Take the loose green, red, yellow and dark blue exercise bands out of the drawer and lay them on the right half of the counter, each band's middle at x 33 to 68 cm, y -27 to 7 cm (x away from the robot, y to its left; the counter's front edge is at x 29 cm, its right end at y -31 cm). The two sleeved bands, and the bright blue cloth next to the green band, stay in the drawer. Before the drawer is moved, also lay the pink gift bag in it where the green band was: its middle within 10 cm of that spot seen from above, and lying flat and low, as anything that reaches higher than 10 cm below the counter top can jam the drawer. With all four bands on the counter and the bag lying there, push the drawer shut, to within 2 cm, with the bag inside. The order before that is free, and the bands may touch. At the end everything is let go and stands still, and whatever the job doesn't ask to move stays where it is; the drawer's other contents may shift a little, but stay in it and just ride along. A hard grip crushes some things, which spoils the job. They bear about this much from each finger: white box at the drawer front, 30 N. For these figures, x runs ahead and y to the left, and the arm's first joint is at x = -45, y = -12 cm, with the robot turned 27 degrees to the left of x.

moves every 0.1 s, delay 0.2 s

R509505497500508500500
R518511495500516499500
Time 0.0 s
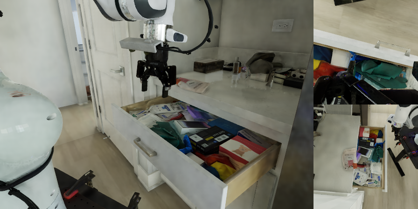C522 R498553400491600496425496566087e435447313

R526516493500523499500
R531519491501527498500
R532520491501528498500
R532520492501528498500
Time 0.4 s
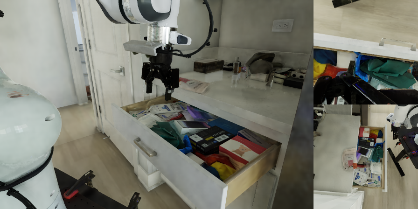C522 R505557397492600498440497580087e436447315

R531519493500528499500
R530519493500529499500
R531518494501529499500
R531518494501529499500
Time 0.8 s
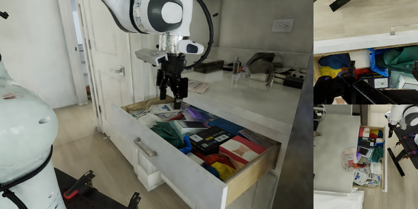C522 R514563394493600500464498593087e440447318

R532518494501529499495
R532518495501529499495
R532517496501529499500
R533517496501529499500
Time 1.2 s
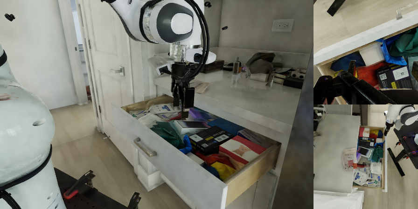C522 R521568391495600502488498599082e443447322

R534517496501529499500
R535517496501529499500
R535517496501529499500
R535517496501529499500
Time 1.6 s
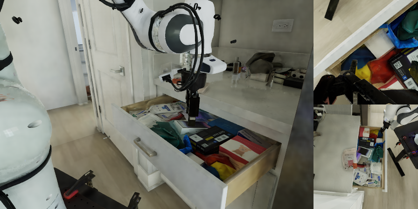C522 R530573389498600503515497599082e448448325

R535518496501529499500
R535518496501529499500
R535518496501529499500
R536518496501529499500
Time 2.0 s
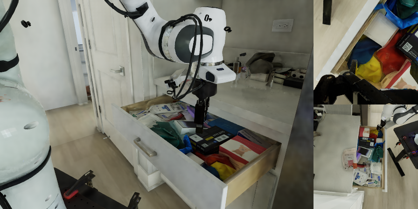C522 R539578386501600504542496591082e453449330

R527513498501521500500
R526512499501520500500
R524511499501519499500
R524510499501519499500
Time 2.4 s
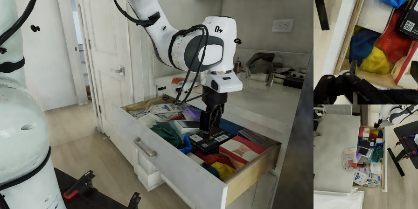C522 R546583384502600504562495579082e459451333

R518507499501514500500
R516507500501512500495
R515505500501511500495
R515505500501511499500
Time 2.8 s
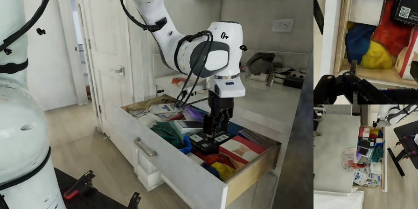C522 R551586383504600504573495568079e462453336

R515505500501510499500
R515505500501510500500
R514505500501510500500
R514505500501509500500
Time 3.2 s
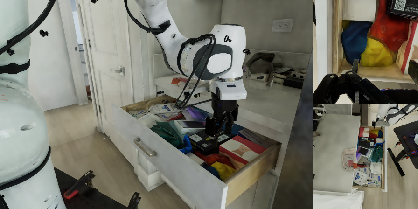C522 R553587382505600504578494563077e464454337

R511503501501507500500
R509502501501505500500
R507501502501504500500
R506500502
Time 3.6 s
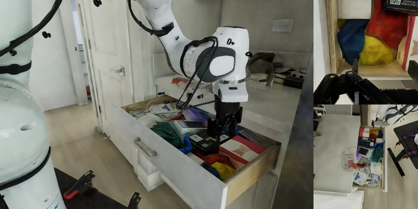C522 R555588382505600503581494558077e465455338

R505500502
R505499502
R505500501
R504500501
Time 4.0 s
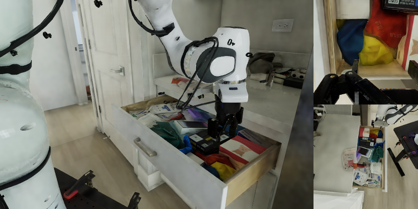C522 R555588382505600504582494557077e466455338

hold
hold
hold
hold
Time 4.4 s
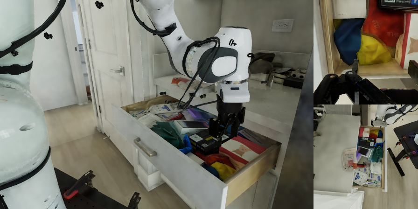C522 R557588382505600504583493556077e466455339

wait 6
R501514496
R504528492
R505534490
R507543488
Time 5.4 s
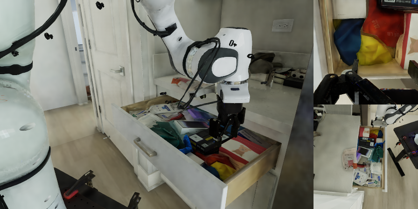C522 R557590382505600504583494555077e468456340

R508547488
R508542490500497499500
R507539492500497499500
R507535496500497499500
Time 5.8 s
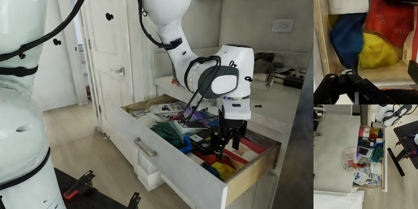C522 R558602378505600504584494554077e473460344

R507532499500497499500
R506532501500497499500
R506523501501497499500
R505514501501497499500
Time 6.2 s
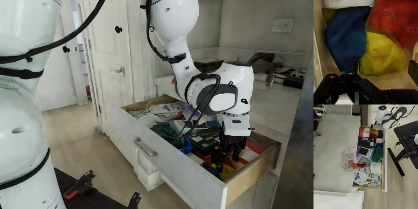C522 R559612377504600503584495554077e479465347

R505506500501497499500
R505502500501497499500
R504502499500497499500
R504502499500497499500
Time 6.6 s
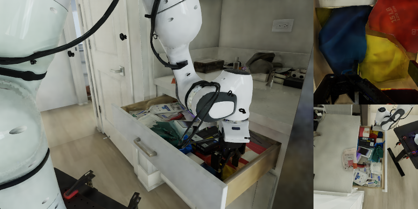C522 R559615377504600504584494554077e481467348

R505503500
R507505501
R508506502
R509507503
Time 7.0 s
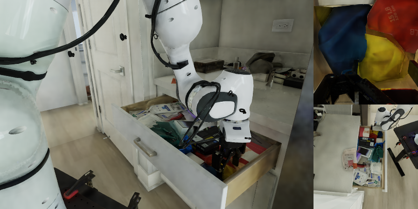C522 R560615378505600504583494556077e481467348

R509508503
R509509503
R506509501
R504508500
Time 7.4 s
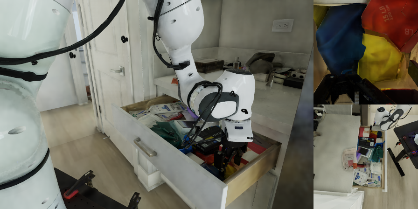C522 R562615379506600504582493556078e482468349

R501508498
R500507498
R501500495
R502494492
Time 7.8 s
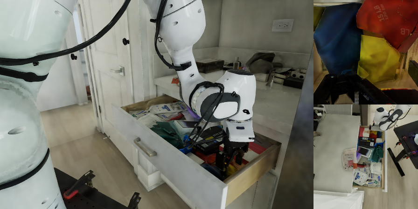C522 R563616380506600504582492556078e483469349

R502489489
R502483487
R501484488
R498485491
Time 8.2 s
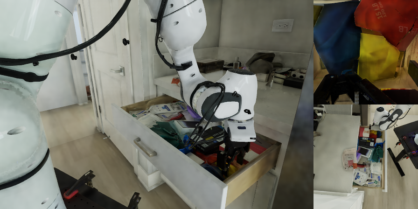C522 R565615379507600505583492556078e483469349

R495487494
R494488497
R493488498
R493488498
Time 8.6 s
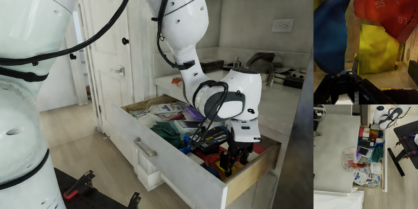C522 R566614377507600504583492556078e483468348

R494489498
R495492498
R496496497
R496500497
